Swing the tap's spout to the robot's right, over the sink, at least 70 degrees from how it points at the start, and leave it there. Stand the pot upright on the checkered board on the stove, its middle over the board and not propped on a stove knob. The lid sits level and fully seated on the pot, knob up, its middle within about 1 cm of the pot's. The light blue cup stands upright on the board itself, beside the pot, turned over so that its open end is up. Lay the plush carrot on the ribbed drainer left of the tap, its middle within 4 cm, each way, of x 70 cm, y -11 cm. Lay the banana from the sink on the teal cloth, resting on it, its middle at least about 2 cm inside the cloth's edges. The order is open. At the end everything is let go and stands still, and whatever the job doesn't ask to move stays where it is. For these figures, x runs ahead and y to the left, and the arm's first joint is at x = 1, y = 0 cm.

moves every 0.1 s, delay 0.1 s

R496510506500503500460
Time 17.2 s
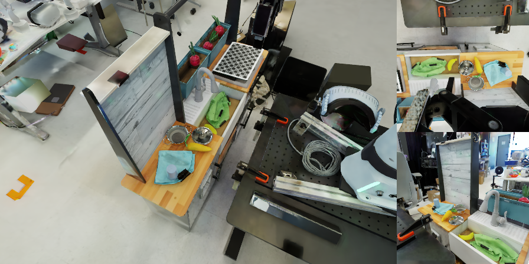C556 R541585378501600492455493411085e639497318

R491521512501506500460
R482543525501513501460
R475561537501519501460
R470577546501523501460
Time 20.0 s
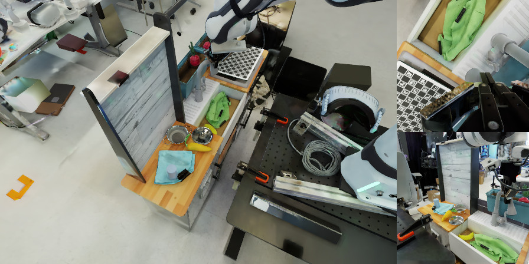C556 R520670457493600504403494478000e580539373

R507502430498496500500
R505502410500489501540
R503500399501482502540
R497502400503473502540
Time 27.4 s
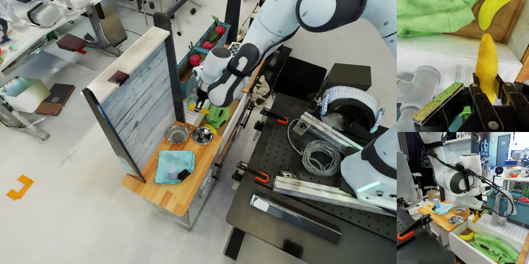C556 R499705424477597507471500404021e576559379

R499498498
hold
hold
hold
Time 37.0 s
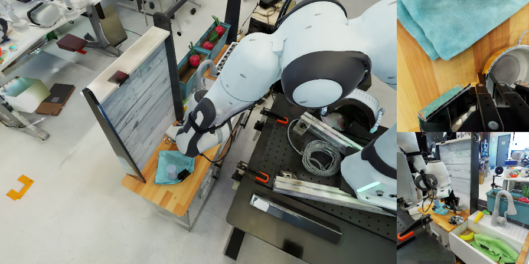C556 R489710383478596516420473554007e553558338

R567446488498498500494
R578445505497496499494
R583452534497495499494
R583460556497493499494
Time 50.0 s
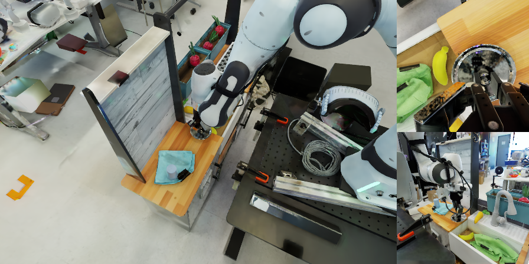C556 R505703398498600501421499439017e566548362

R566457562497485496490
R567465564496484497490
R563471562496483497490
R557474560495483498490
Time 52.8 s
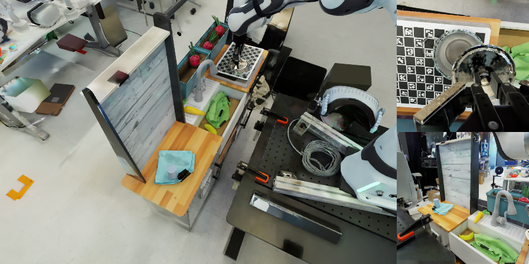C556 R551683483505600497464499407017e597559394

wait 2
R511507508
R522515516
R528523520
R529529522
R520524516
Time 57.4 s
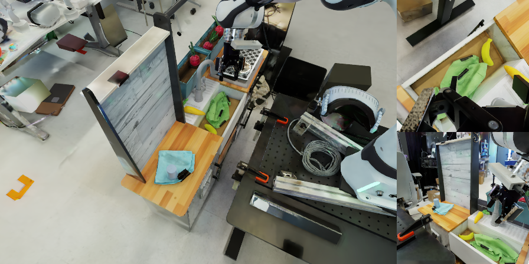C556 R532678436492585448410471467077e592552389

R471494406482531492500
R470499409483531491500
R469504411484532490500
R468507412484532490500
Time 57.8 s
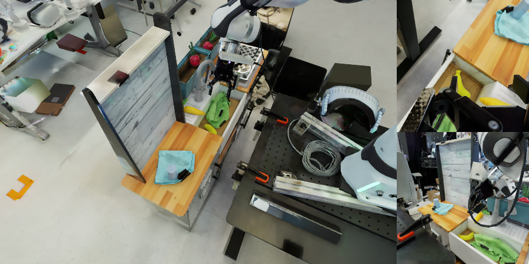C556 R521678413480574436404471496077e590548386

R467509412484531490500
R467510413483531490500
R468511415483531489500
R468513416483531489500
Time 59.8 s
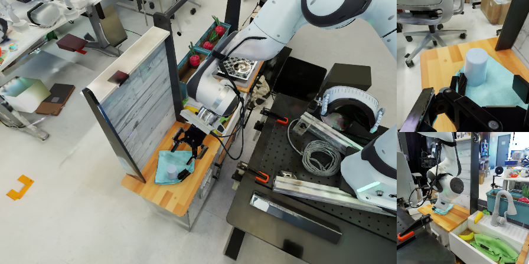C556 R481696350443553437425499567077e576561380

R504497500
R503497502
R502497501
R501497500
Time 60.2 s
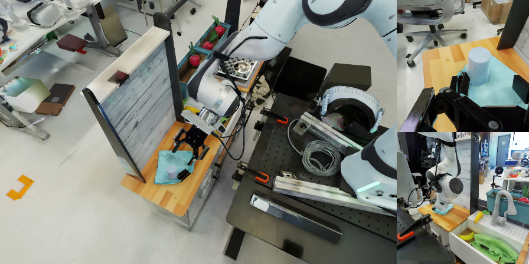C556 R482696351443553437425500567077e577561381

R500497499
R500498499
hold
hold
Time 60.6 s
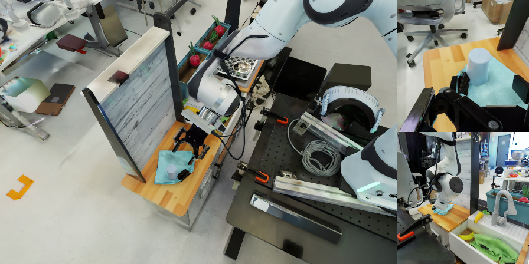C556 R482695351443553437425499566077e577560381

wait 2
R491510489
R482519479
R477525474
R472529473
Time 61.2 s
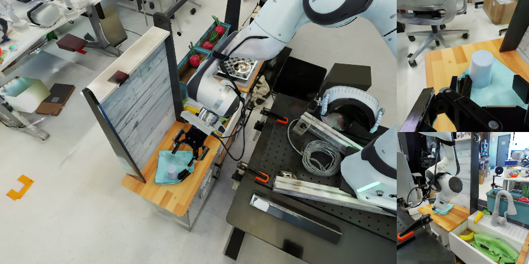C556 R481695348445553436424500565077e576561380

R473528480
R475526487500503501500
R479521494499504501500
R482517499499504501500
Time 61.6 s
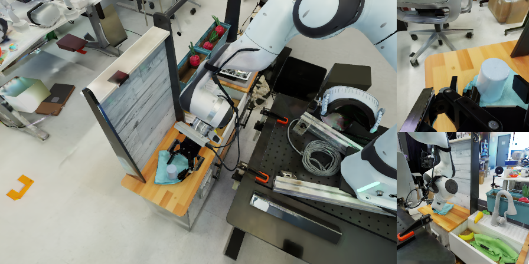C556 R477701339447554434422500563077e571566377

R485513502499504501500
R487511503500504501500
R488509503500504501500
R489509502500503501500
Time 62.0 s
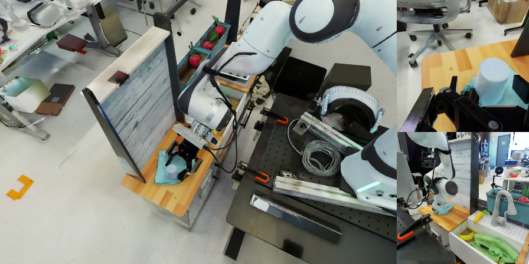C556 R476702339446553435423501564077e570568376

R490509502500503501460
R490509502500503501460
R491509501500503501460
R494507501500502501460
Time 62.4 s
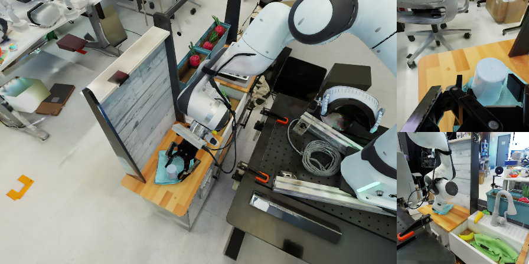C556 R474703340445553436424501565054e570570376

R496504500500501501460
R498501501501500501460
R501501501501500501460
R502501501501499501460
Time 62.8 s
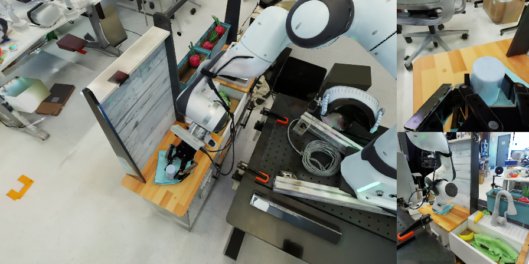C556 R473704339444553436425501566044e569571376

R502501501
R502501501
R502501501
R502501501
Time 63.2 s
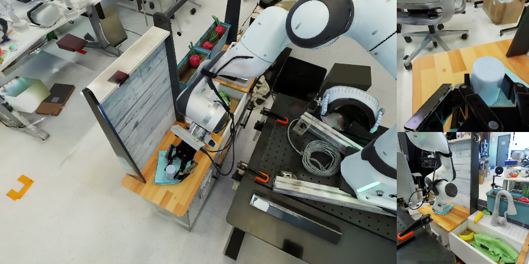C556 R472704339444553436425500566044e569571376

R504492503503500497490
R506483506506500494490
R512474514514499488490
R518466520521499482490
R524468526526497477490
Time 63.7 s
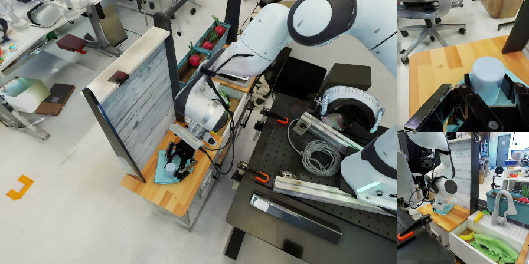C556 R473704343445559441426498567044e568567373

R528472529529496474490
R531478532531496473490
R533483534531497473490
R534487535531498473490
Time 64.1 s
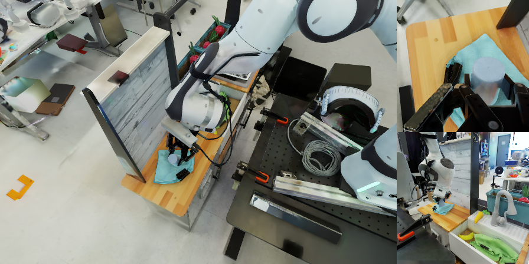C556 R477700353464584460422496563044e562553358

R535490537531499474490
R534491539531499474490
R534492539531499474490
R535493539530500474490
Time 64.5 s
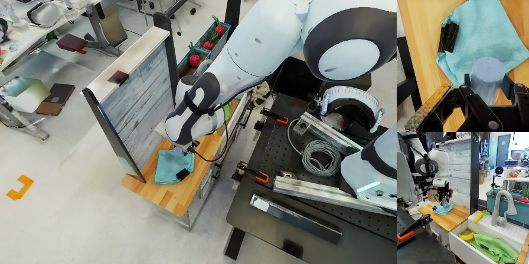C556 R483698364487599490418495557044e556548334

R534496541530501474490
R536505543531502475490
R535513546531502475490
R533520545530503478490
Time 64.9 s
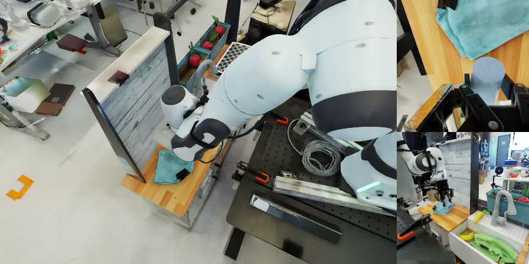C556 R493697374513596524415498553044e553554312

R530525544528503480490
R525522538523504484490
R520516533519504487490
R514507525512504491490
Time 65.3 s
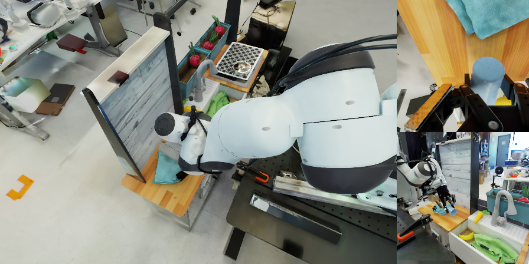C556 R499705383527585545415499552044e551568302

R509499518507505494490
R507494513504505496490
R507491510503505497490
R509490508502505497490
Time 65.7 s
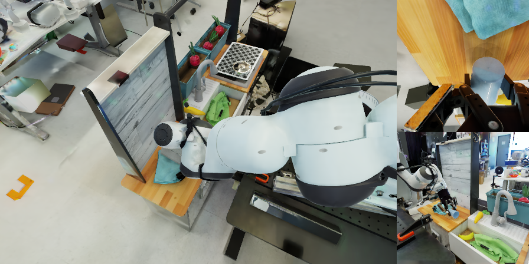C556 R499707385528582550414499551044e551575300

R510492508502506497490
R510493506501505498490
R506496503500503499490
R504498501
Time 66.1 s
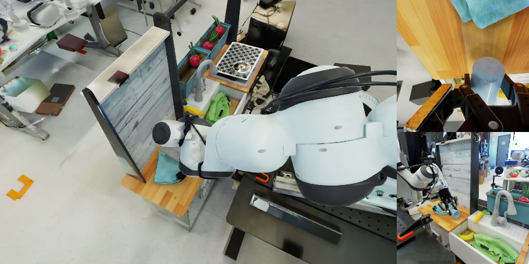C556 R501705387532580551416499554044e551575300

R502499499
R501500498
R501500497
R500500497
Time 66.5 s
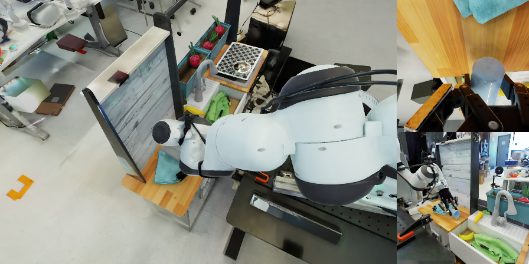C556 R501705388532580551416499555044e551575301

R500500497
R501500497
R501500498
R502500499
R502500500
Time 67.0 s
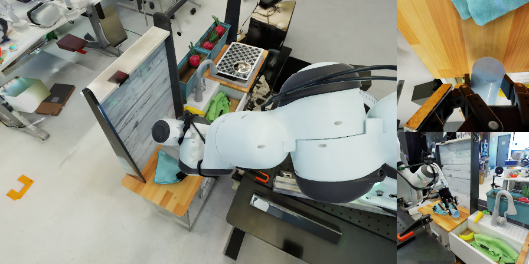C556 R501705387532581550417499555044e551574301

R502500500
hold
hold
hold
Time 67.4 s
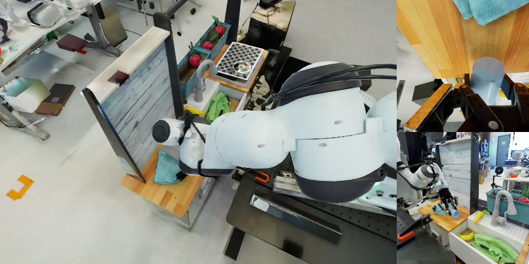C556 R502705387532581549417500555044e551574301

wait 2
R500504500
R500509500
R500514500
R500518502
R499518504
R497518506
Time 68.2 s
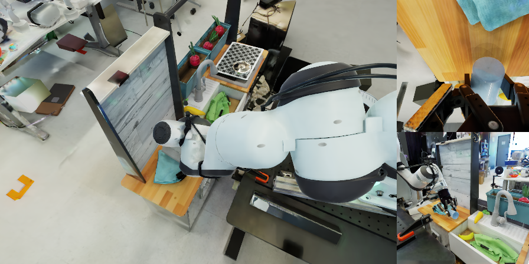C556 R503707386533581548417501556044e551574301

R495515507
R493513507
R492511507502499502531
R491510507502499502531
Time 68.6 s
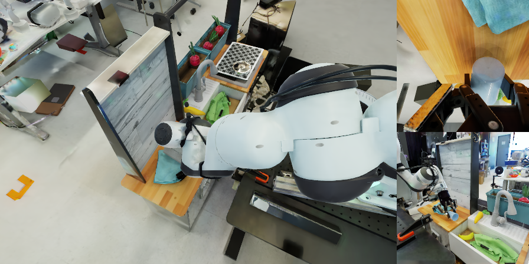C556 R504708386534581548417502556044e551575302

R491510507502499502531
R492509506502500502523
R495507505502500501514
R497504503
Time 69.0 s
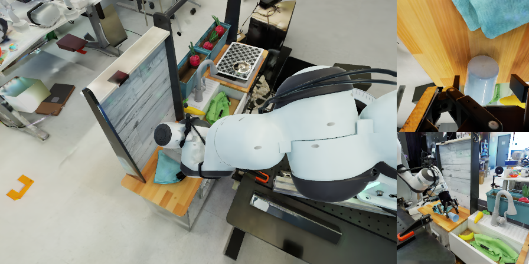C556 R502710387533581549416501555072e550577303

R498501501
R499498500
R499496500
R500496500
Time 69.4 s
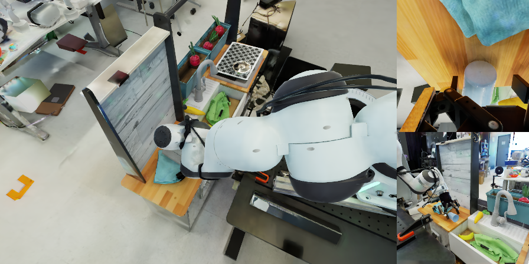C556 R502712387532581550416500555075e550579303

R501497500
R502498499
R503498498
R502492497495500503500
R502486497491500505500
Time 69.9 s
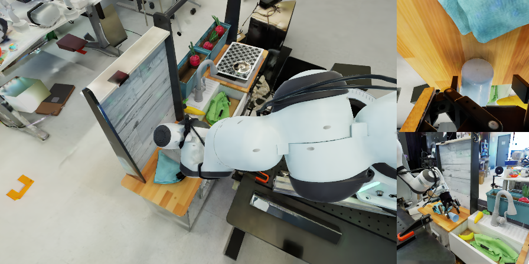C556 R501711388532581550417499555075e550577304

R502478496482500511500
R504471495473500516500
R506473493465500520500
R507475492461500523500
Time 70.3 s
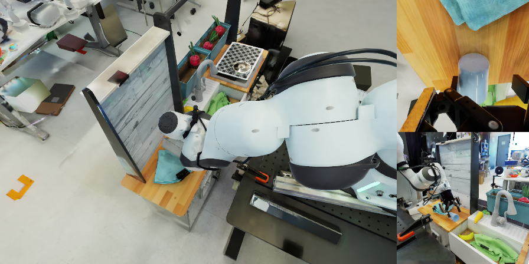C556 R500709389523589539417497555075e550570310

R506477490459499525500
R504478489460498526500
R502478489461498527500
R500479490463497527500
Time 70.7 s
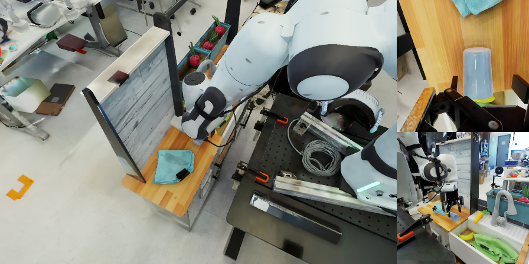C556 R502706389502600501418501558075e555553339

R499482490465497527500
R500485488465497527500
R499487486466497525500
R496489488469497523500
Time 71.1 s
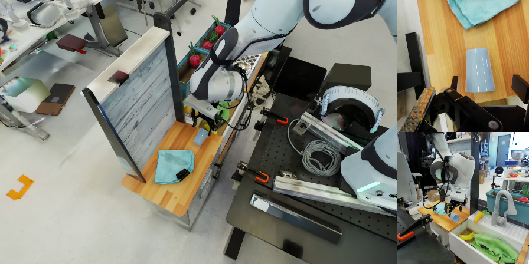C556 R504702389476591466419501558075e571549369

R492494490476497519500
R490498490481498515500
R488501489488498510500
R488501488493498506500
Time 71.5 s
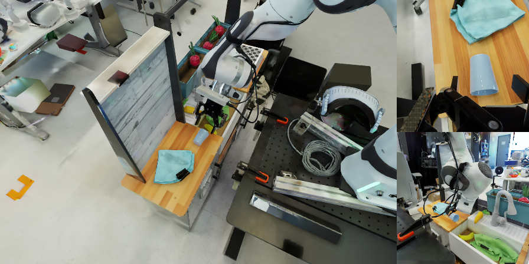C556 R506700389462575445418501558075e582553383

R489500489496498504500
R490499490498498503500
R493498492498498503500
R495499493498498503500
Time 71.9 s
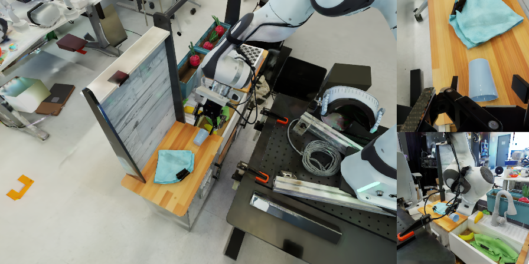C556 R504700387460572443418500558075e583556384

R496499495498498502500
R498500497
hold
hold
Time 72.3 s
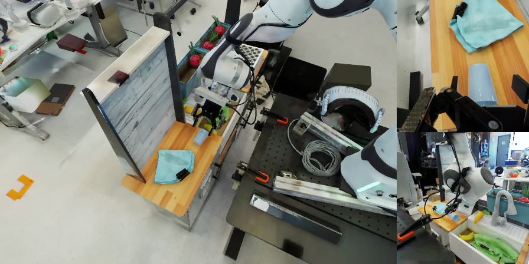C556 R503700386460570441417500556075e583557385

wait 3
R500514497
R499528495
R498532494
R497532495501499500500
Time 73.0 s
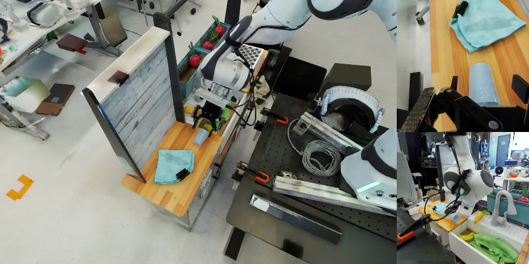C556 R503703385460570440417500556075e583559385

R496525498
R495518500
R495511502503500499500
R496507503503500499500
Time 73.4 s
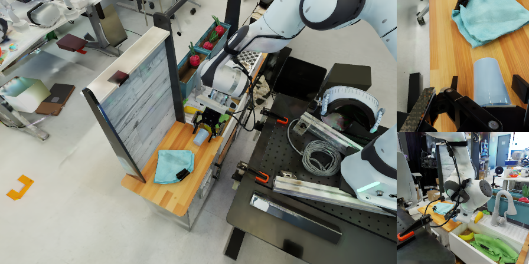C556 R503709383460568439417500556075e582565386

R497505503503500499500
R498504502503500499500
R499504502503500498460
R499504501503500498460
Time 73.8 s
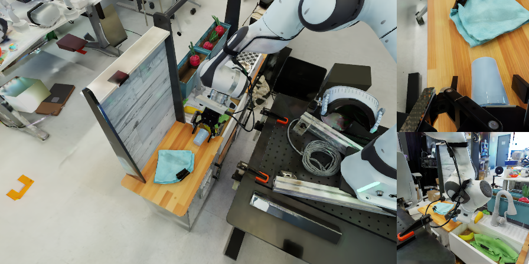C556 R502710383459568439417500556073e581566386

R500504501503500498460
R500504501502500498460
R501503501501500499460
R503502501501500499460
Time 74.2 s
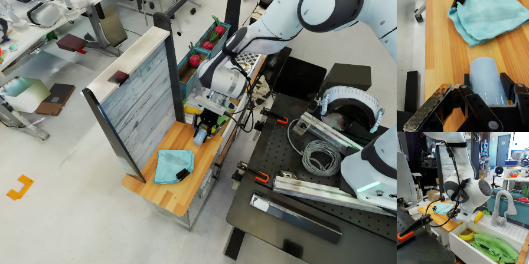C556 R501710383460570441417499555044e581566385

R503502502500500499460
R503502502500500499460
R503502502
R503502502
R503502502
R503502502
R504489501503500497490
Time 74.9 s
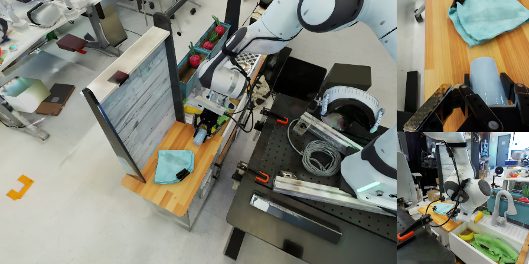C556 R501710383460570441417499555044e580565385

R505477501506499496490
R509453506513498492490
R513429506517497490490
R525421520520496487490
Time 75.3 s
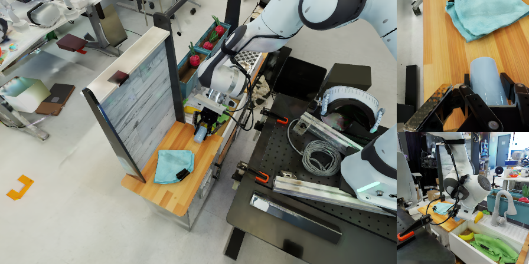C556 R502706388464577448417498555044e579558381

R538423534522496486490
R552438549522496486490
R561455558521497486490
R564468563519497487490
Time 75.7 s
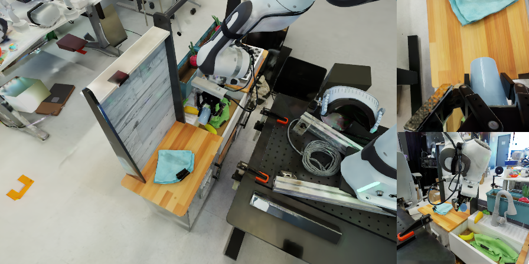C556 R509689401475590465414497552044e578541373

R563476564519497487490
R559478563519497488490
R555478562519497488490
R551479562519497488490
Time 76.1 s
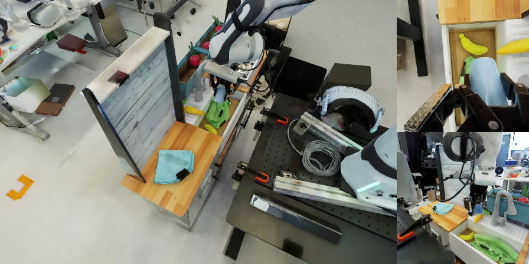C556 R527683426489598485413497549044e580534369

R550480563518497488490
R548483565518497488490
R546486568518497488490
R543491572519497488490
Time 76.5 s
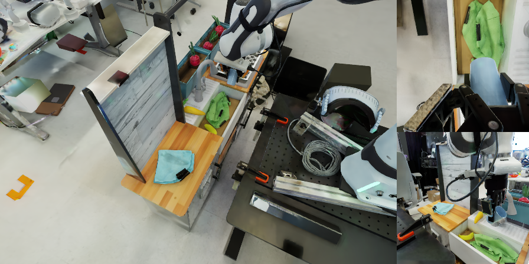C556 R542677448502600507411499546044e578534367

R541497576519497488490
R538503579519497488490
R537507582519497488490
R536509585519497487490
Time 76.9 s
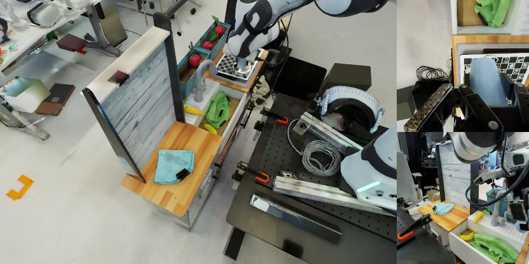C556 R555672471513595528410500543044e575539368

R536511588520497487490
R536516589519498487490
R536521589519498487490
R532537578515498490490
